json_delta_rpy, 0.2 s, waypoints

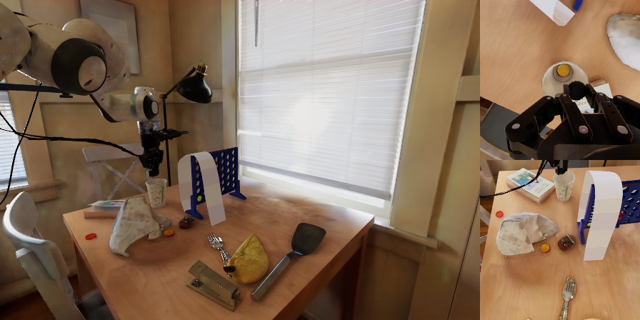R 600 424 156, 1 -3 -100, -88 -47 0, 31. Camera 174 -503 434, 70 68 -23, 70 -71 0

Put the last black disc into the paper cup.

{"arm": {"position": {"x": 12.5, "y": 10.8, "z": -6.2}, "rotation": {"roll": 1.4, "pitch": 0.8, "yaw": 2.0}, "grip": 0.00}}
